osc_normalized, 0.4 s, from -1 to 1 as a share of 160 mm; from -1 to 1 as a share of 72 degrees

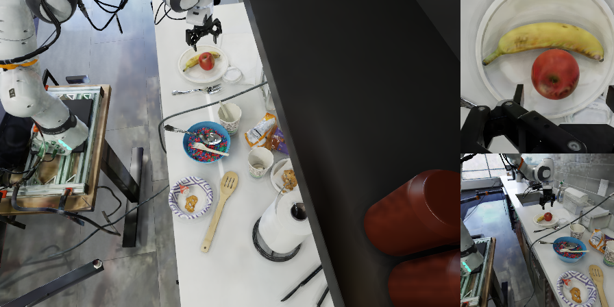R 564 305 115, 0 0 -100, 91 42 0, 88. Camera 600 -656 1010, 4 45 -89, 100 -6 1

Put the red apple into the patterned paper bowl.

[0.013, -0.031, -0.300, 0.000, 0.006, 0.005, -1.00]
